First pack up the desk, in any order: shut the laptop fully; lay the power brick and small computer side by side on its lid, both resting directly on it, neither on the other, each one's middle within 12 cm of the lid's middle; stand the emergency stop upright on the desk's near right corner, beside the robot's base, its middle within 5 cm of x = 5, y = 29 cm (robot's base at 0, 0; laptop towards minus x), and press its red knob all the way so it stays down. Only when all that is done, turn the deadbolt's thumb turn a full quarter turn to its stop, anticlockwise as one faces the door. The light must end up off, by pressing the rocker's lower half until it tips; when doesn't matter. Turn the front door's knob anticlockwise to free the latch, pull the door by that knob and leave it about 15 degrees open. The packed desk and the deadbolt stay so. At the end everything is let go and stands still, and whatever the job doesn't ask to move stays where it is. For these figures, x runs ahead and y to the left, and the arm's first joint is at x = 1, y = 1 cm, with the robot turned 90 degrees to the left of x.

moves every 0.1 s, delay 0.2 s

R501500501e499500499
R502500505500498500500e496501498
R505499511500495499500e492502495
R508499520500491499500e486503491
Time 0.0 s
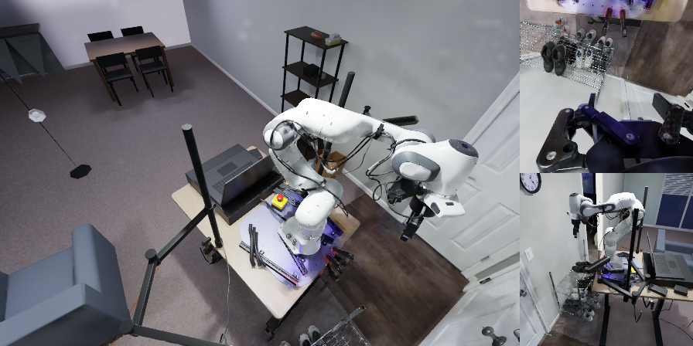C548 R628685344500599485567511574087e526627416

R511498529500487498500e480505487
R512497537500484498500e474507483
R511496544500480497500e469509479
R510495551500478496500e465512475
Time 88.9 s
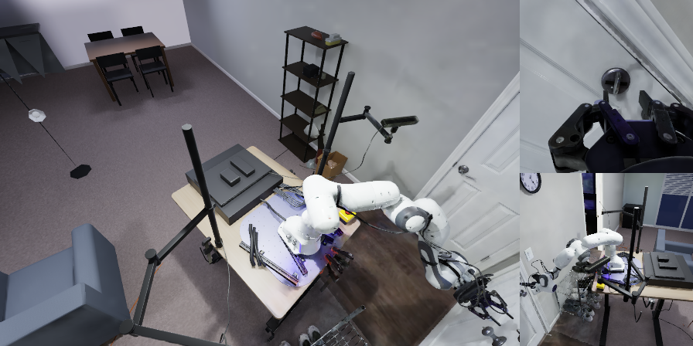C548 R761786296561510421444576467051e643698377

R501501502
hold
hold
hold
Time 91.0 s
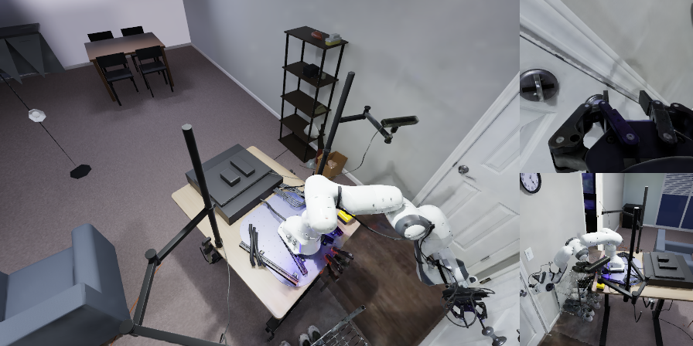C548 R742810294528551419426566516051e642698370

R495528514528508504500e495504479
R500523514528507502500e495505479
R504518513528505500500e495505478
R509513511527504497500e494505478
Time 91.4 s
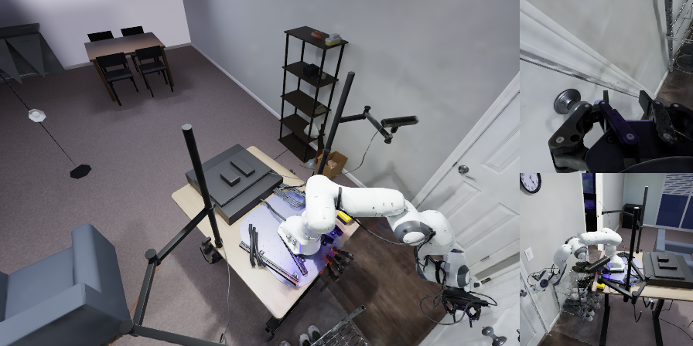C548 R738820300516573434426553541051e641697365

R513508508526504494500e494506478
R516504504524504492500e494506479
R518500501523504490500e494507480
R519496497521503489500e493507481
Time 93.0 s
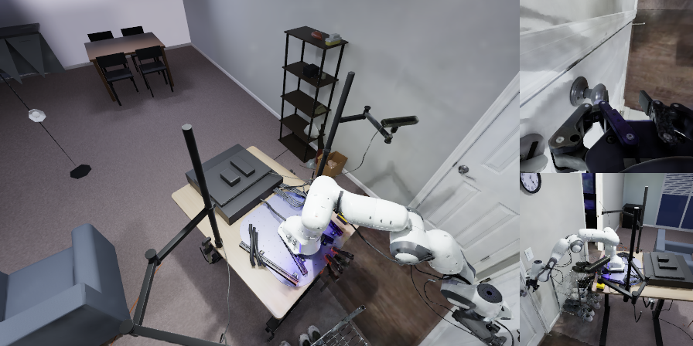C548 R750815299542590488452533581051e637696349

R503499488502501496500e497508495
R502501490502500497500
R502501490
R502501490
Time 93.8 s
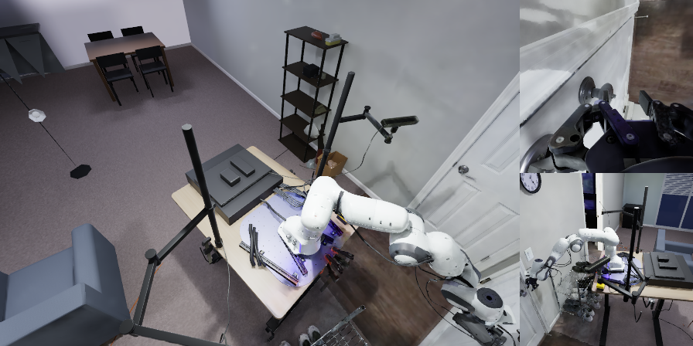C548 R751813296546588490456533583051e636696347

R502505501
R502504502
R502502502
hold
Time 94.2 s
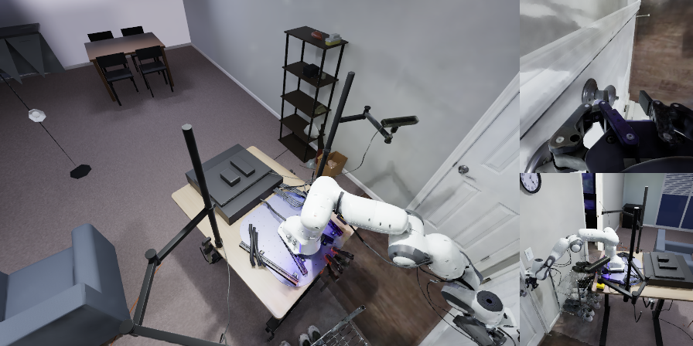C548 R751813294547588490456533583051e635697347

hold
hold
hold
hold
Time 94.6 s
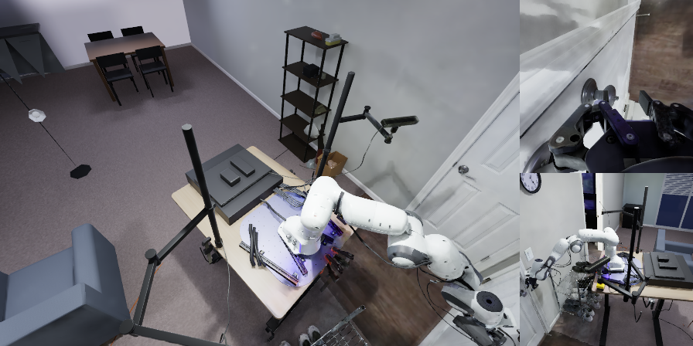C548 R751814295547588490456533583051e635698347

hold
R498500499
R498500499
R498500499
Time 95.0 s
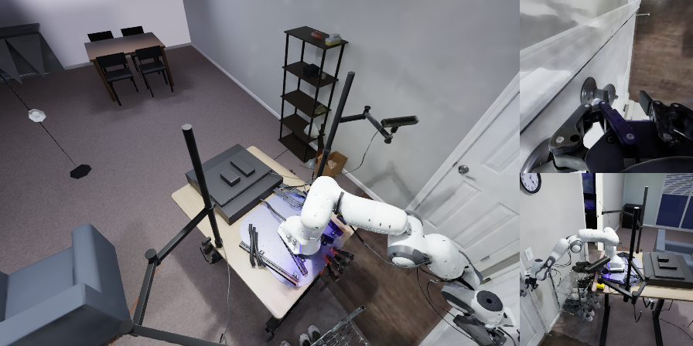C548 R751814295547588490455533583051e635698347

R498500499502502496500
R499499500505503490500
R499500500509504483500
R498501498511505479500
R499501494511506479500
R501500492511506479500
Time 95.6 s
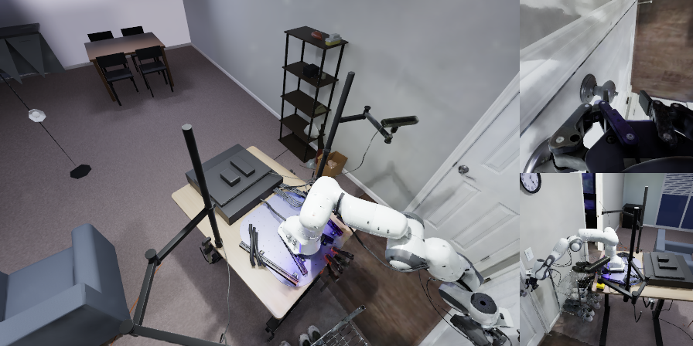C548 R752814296555583494460532586051e633699343

R507501492507505485500
R512502493503503491500
R518502492500502495500
R523501494498501496500
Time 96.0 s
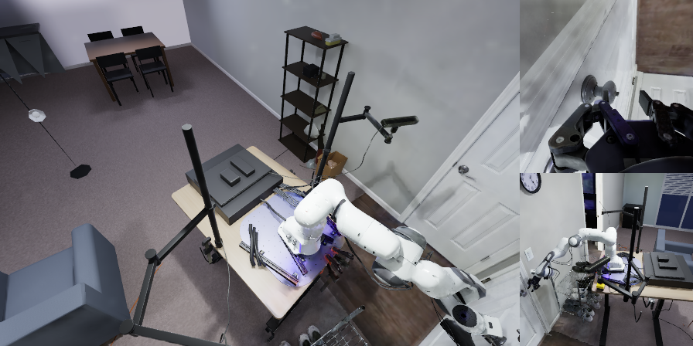C548 R751816295568573501469528591051e626705333

R524501494498501497500
R521503492498501498500
R517504490
R514503490499503499500
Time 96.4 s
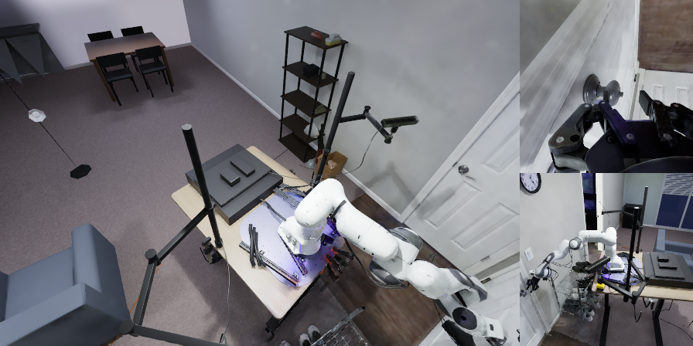C548 R755817294570572501469529591051e627711336

R510502490499503499500
R508501491499503499500
R505500492
R504499493
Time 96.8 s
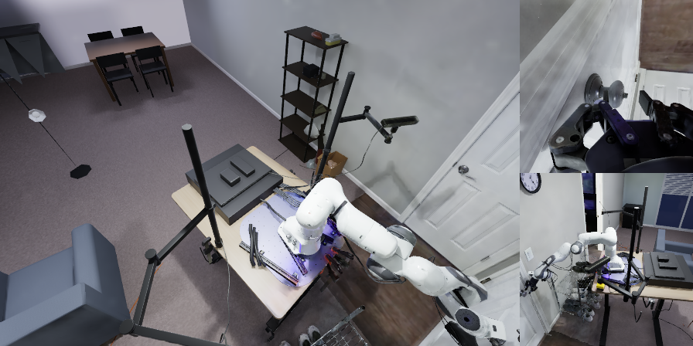C548 R758819294570571501469529591051e628718341

R502500495
R502500497
R502501499
R502501500
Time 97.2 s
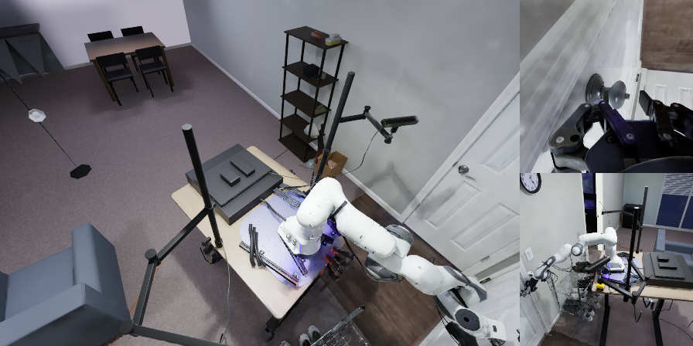C548 R759819293570571500470530591051e628721343

R502501501
R502501500
R501500498
R501499496
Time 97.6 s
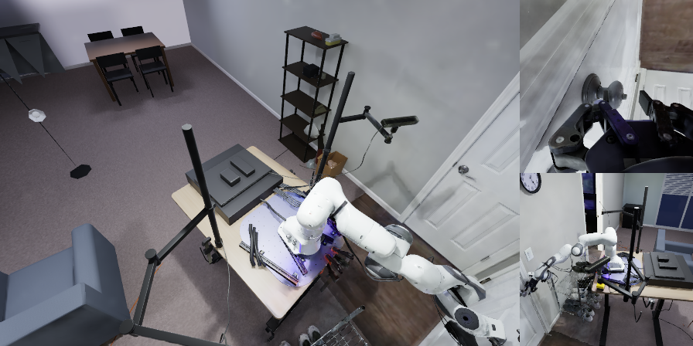C548 R759820295570571501469529590051e628721344

R501499497e502504506
R501499497e502504506
R502499497
R503497498
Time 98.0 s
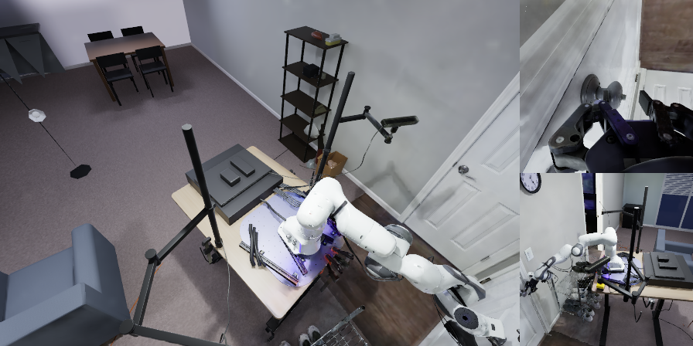C548 R759821295570571500470529591051e628721344

R501498497
R500500497
R499501497
R499501498
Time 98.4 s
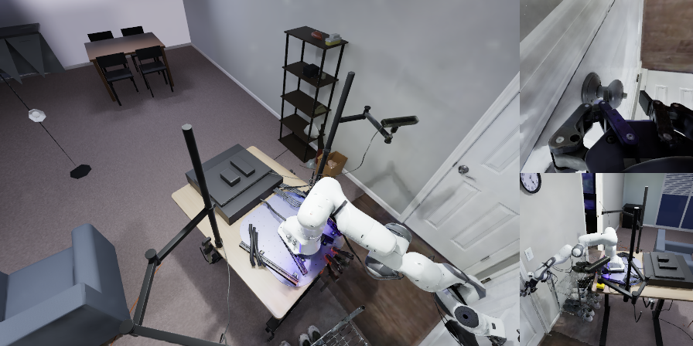C548 R760820295570571499471530591051e629722346

hold
hold
hold
R500500502
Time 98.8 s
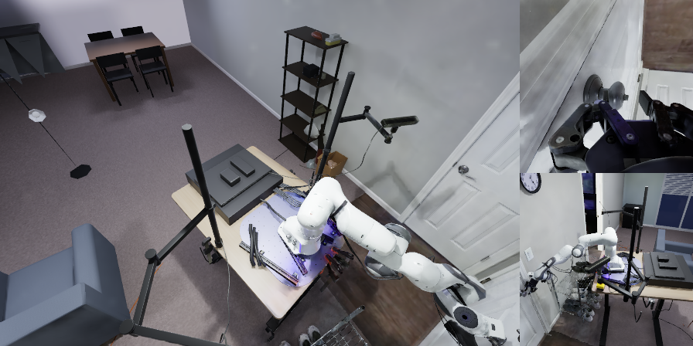C548 R760820294570571499472530591051e628723346

R500502503
R500503505
R500504506
R500504507
R500505509
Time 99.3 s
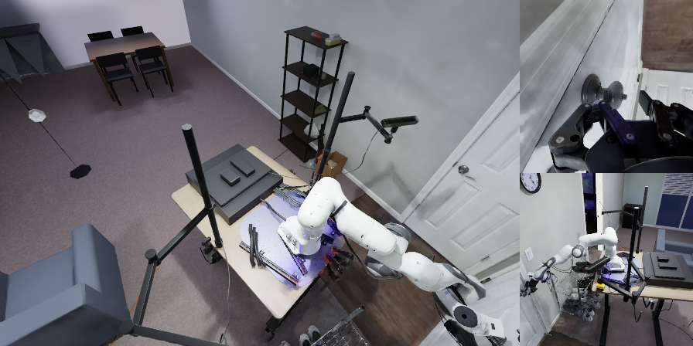C548 R760821295571571499472530591051e629723346

R500505509
R500505509
R500505509
R500505509
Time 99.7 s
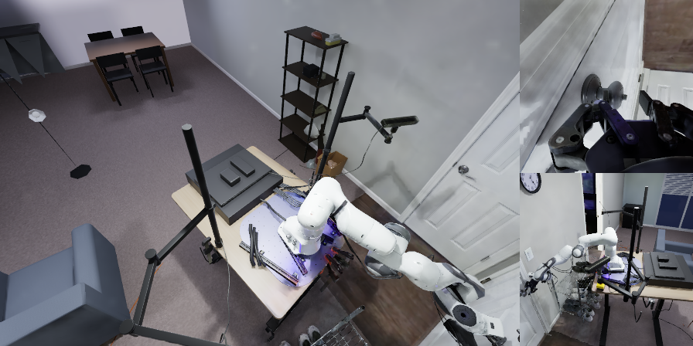C548 R760821295571571498472531591051e629723347

R500505509
R500505509
R500505509
R500505509
R500505509
R500505509
R500505509
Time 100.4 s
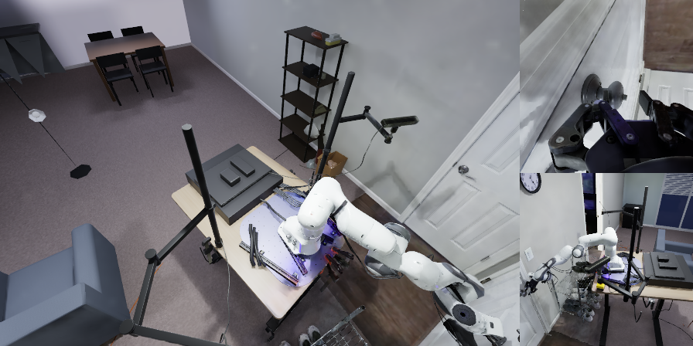C548 R760821295571571497473531591051e629723347

R500505509
R500505509
R501504509
R502503510
R503502510
R504501511
R505500512
R506499512
R507498513
R507497513
R508496513
R508495513
R509495514
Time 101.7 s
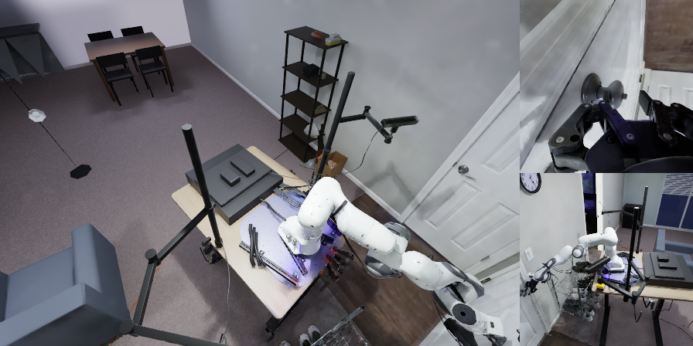C548 R760820295571571497473531591051e629723347

R509494514
R509494514
R509494514
R509494514502498500500
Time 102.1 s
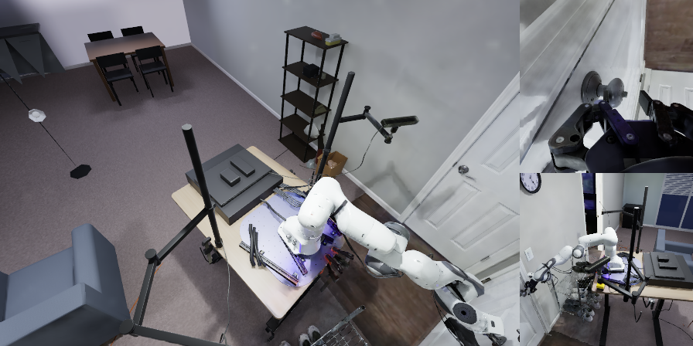C548 R761820295571570496474531591051e629723348

R510493514502498501500
R510493514502498501500
R510493514502498501500
R509494513502497501500
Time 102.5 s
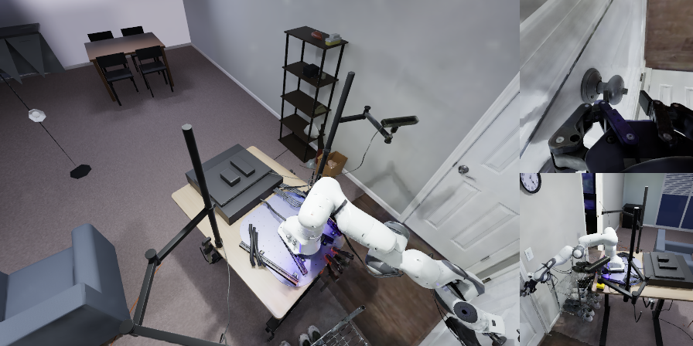C548 R762819296571570496474531591051e629723348

R507495512502497501500
R505496508
R502497503
R501496498
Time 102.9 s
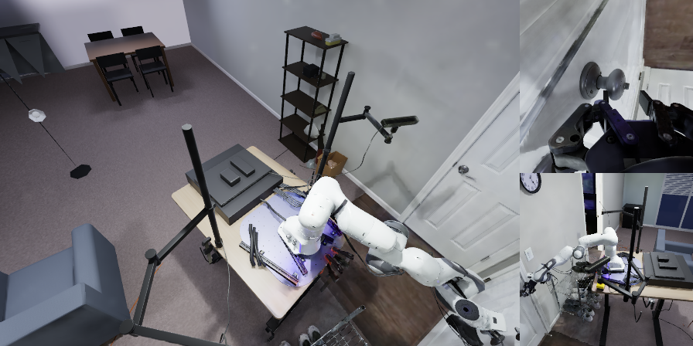C548 R764818299571570498472531591051e630723350

R499495493
R499495491
R499495490
R499495492
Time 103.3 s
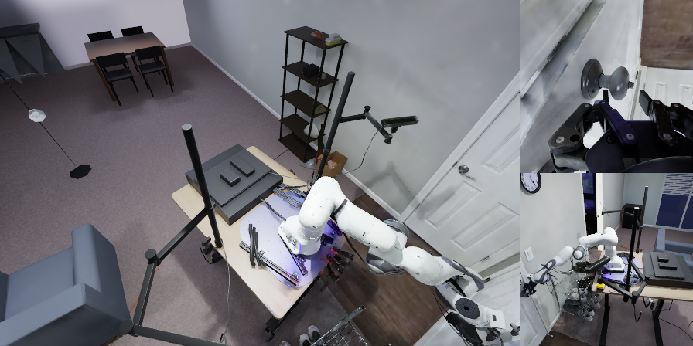C548 R765819302571571499471530591051e630723350

R500496495
R500498498
hold
R500501502
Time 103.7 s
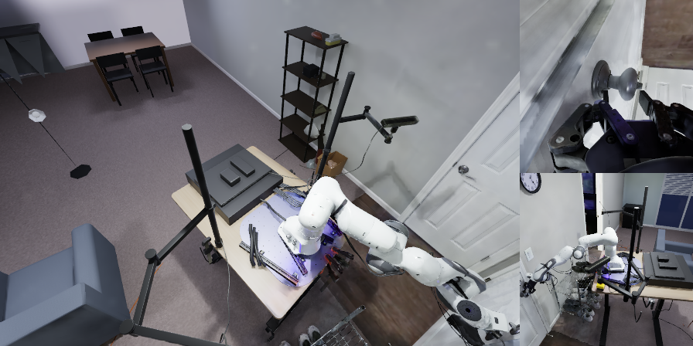C548 R764817299571571499472530591051e630723350

R499501502
R499501502
R499501502
hold
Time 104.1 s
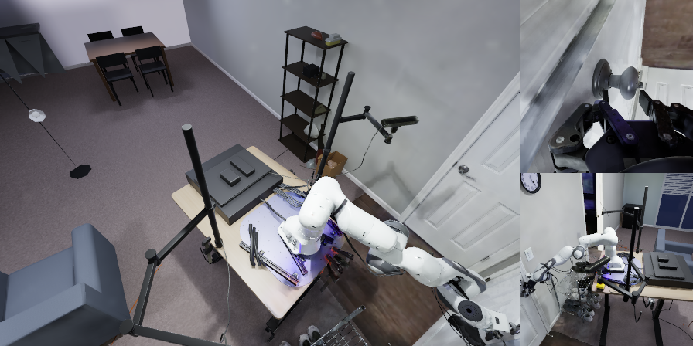C548 R765817299571571499471530591051e630723349

hold
hold
R500499498
hold
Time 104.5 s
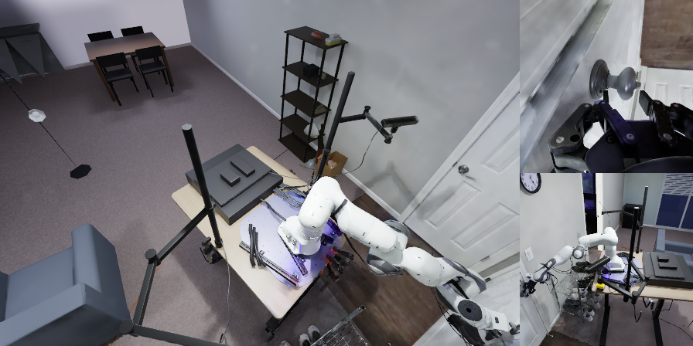C548 R764817300570571500471529591051e630723349

hold
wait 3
R498501500
R497501500
R494503500
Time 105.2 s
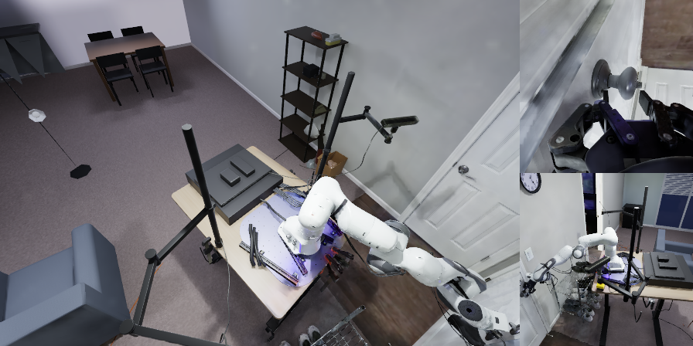C548 R764817299570571499471530591051e630722349

R492503500
R491503499
R489505498
R490503499500498499493
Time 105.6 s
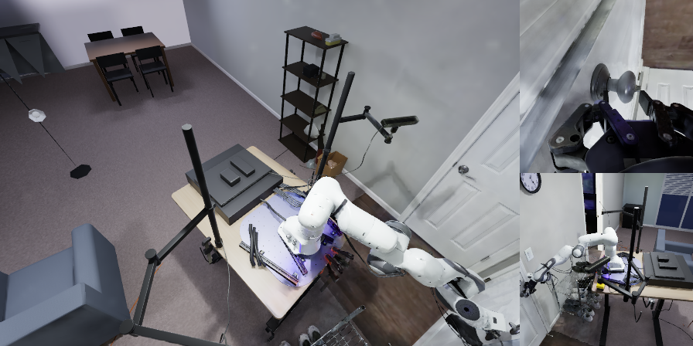C548 R763818299570571498473530592051e630721348

R492502500500498499493
R496500502500498499493
R498499501
hold
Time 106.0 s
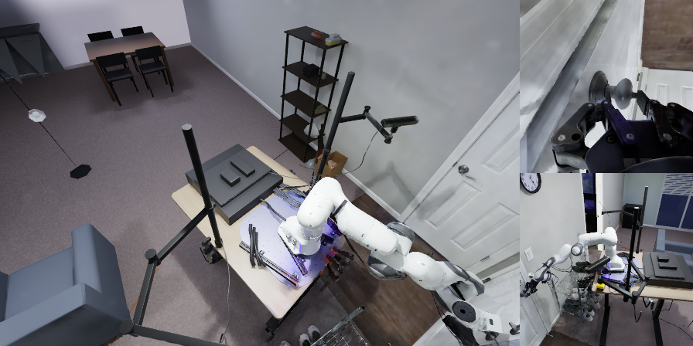C548 R760820298570571498473529592045e630719344

hold
hold
hold
hold
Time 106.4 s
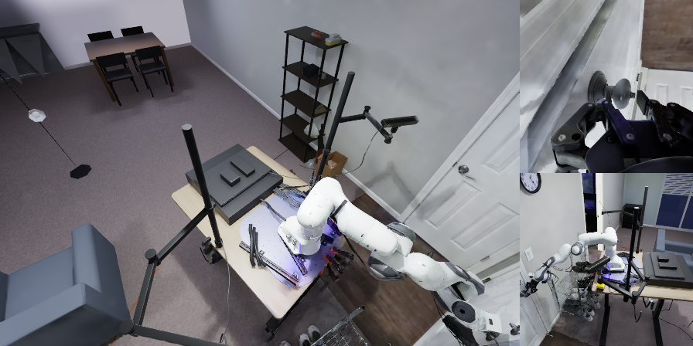C548 R760820298571571499472530591044e629718344

hold
hold
hold
hold
